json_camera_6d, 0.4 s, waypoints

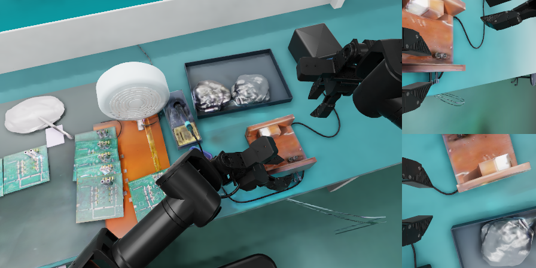R 339 -85 795, -3 36 93, 3 -93 36, 50. L 227 101 742, 75 7 66, 29 86 -43, 47. Camera 763, 0 -45 -89
{"right": {"position": [0.339, -0.085, 0.795], "rotation": [-0.999, -0.035, -0.017, 0.027, -0.933, 0.359], "gripper": 0.050}, "left": {"position": [0.227, 0.101, 0.742], "rotation": [0.591, -0.513, -0.622, 0.292, 0.855, -0.428], "gripper": 0.047}}

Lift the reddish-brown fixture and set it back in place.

{"right": {"position": [0.339, -0.085, 0.795], "rotation": [-0.999, -0.035, -0.017, 0.027, -0.933, 0.358], "gripper": 0.050}, "left": {"position": [0.228, 0.104, 0.749], "rotation": [0.592, -0.515, -0.619, 0.289, 0.854, -0.433], "gripper": 0.000}}
